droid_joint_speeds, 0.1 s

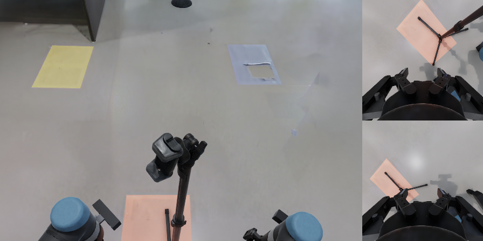R joints -208 -119 113 -86 -85 9, 330 -249 334, 6 8 -100, -59 -80 -10, 85. L joints -204 -119 113 -87 -92 17, 325 245 341, 3 -5 -100, -66 -75 2, 85. Camera 86 28 1242, 64 -1 -76, 4 -100 4

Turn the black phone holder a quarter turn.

[-0.50, -0.02, -0.32, 0.85, 0.87, -1.49, 0.00, -0.18, -0.10, -0.45, 0.16, -0.07, -0.03, 0.00]
